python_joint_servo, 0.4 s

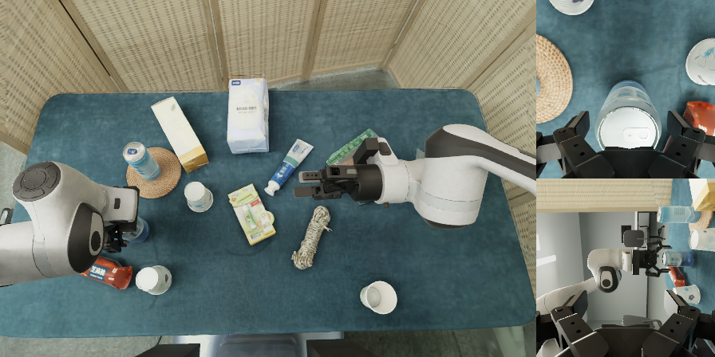R joints 92 -39 -106 -141 53 110 -95, 428 -113 269, -2 100 1, 0 1 -100, 85. L joints 14 -1 -7 -157 -1 156 51, 394 298 93, 0 0 -100, -100 -3 0, 85. Camera 230 -35 876, 33 -2 -94, -3 -100 2
right.servo_j([1.599, -0.673, -1.849, -2.456, 0.932, 1.923, -1.651])
right.gripper.move(0.085)
left.servo_j([0.249, -0.012, -0.127, -2.736, -0.009, 2.724, 0.886])
left.gripper.move(0.085)

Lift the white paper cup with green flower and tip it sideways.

left.servo_j([0.244, -0.174, -0.133, -2.723, -0.026, 2.540, 0.841])
